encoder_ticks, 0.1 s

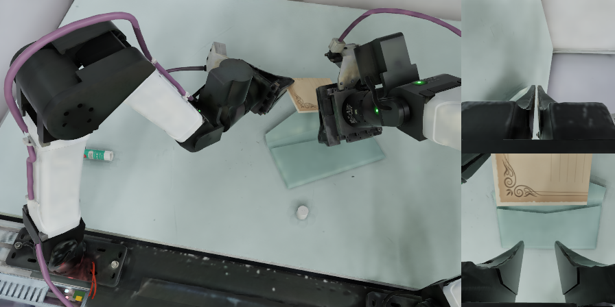R joints 30 85 52 -23 -3 4, 295 -123 90, 47 33 -82, 47 -88 -8, 46. L joints -41 115 47 51 -16 -84, 397 -20 93, 88 -40 -27, 17 -28 95, 2. Camera -126 -5 689, 49 9 -87, 18 -98 0
2388,3020,2642,1790,2011,2095,46,1586,3355,2579,2633,1867,1095,2

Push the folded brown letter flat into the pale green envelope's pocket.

2399,3033,2615,1790,2044,2067,46,1589,3368,2581,2626,1860,1107,0
